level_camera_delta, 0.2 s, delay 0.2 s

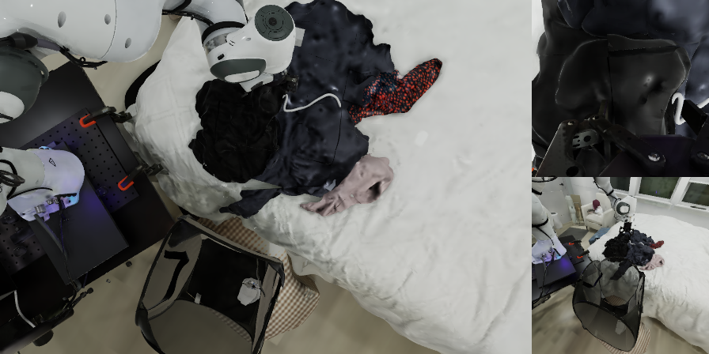R 6 915 284, -2 100 -3, 97 1 -24, 87. Camera 1136, 0 100 3, 100 0 0

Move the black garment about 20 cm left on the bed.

R509518504503498498460
